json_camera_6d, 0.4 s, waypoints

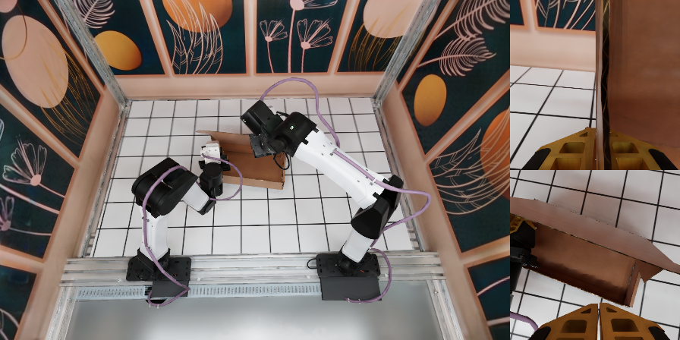R 30 -78 831, -13 -6 99, 97 -21 11, 0. L -145 -83 1023, -6 -82 56, 100 -9 -2, 1. Camera 965, 0 -49 -87
{"right": {"position": [0.030, -0.078, 0.831], "rotation": [-0.198, -0.977, -0.080, 0.972, -0.207, 0.114], "gripper": 0.000}, "left": {"position": [-0.145, -0.083, 1.023], "rotation": [-0.066, -0.560, -0.826, 0.996, -0.089, -0.019], "gripper": 0.001}}

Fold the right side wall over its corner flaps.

{"right": {"position": [0.031, -0.094, 0.840], "rotation": [-0.197, -0.976, -0.088, 0.972, -0.206, 0.112], "gripper": 0.000}, "left": {"position": [-0.145, -0.083, 1.022], "rotation": [-0.066, -0.559, -0.826, 0.996, -0.090, -0.019], "gripper": 0.034}}
